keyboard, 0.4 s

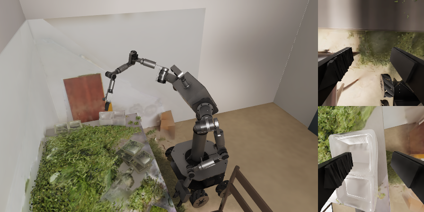R -478 1134 1630, -27 91 -31, -22 26 94, 72. L 144 1611 1011, -33 94 -12, -34 0 94, 72. Base. Camera 1273, 0 56 83, 100 0 0

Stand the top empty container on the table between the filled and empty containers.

R> a9 f36 s11 x1
